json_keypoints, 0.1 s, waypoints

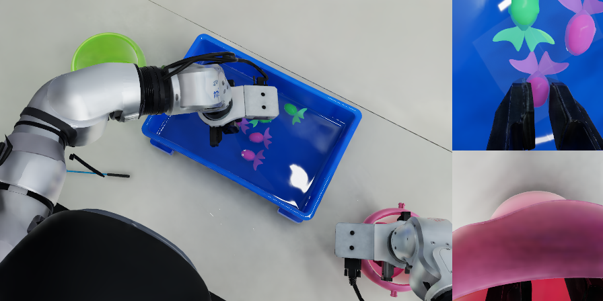R 233 -249 38, -2 1 -100, 94 35 -2, 25. L 320 44 25, 11 -23 -97, -89 -46 1, 14. Camera 111 -44 744, 22 11 -97, 44 -90 0
{"right": {"points": [235.6, -249.8, 157.8, 212.1, -256.6, 38.2, 254.3, -240.8, 37.5]}, "left": {"points": [306.8, 72.1, 140.7, 304.3, 36.4, 24.9, 334.9, 52.1, 24.5]}}

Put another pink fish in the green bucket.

{"right": {"points": [234.8, -248.5, 157.9, 211.4, -255.2, 38.2, 253.7, -238.7, 37.7]}, "left": {"points": [307.0, 71.3, 141.0, 307.3, 37.8, 24.9, 331.9, 50.6, 24.6]}}
